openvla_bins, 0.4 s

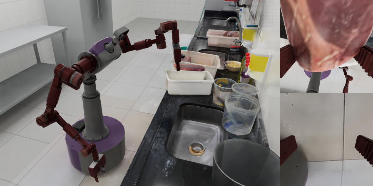R -307 645 1754, 11 89 45, -37 45 -81, 92. L 268 -187 1602, 14 87 48, -6 49 -87, 77. Base. Camera 827, 0 -87 -50

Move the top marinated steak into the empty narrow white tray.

128 128 128 128 128 128 255 126 131 123 129 124 125 105 128 128 128
